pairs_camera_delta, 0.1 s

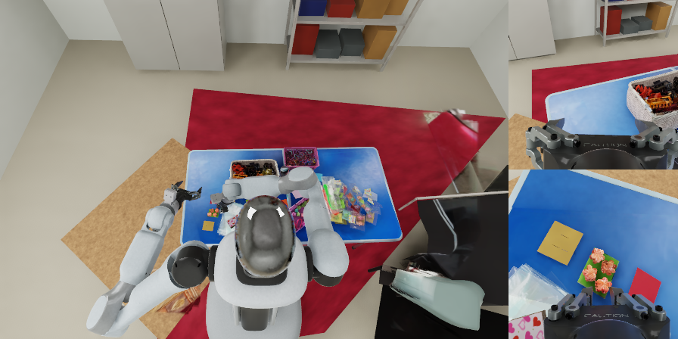R -200 228 1473, -34 46 82, -32 -88 35, 26. L -303 72 1297, 23 -41 88, 95 28 -12, 101. Camera 1432, 2 -46 -89

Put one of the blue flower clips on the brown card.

R: position x=+1 y=-2 z=-3 rotation rx=+0.1 ry=+0.0 rz=+0.0 grip=+7
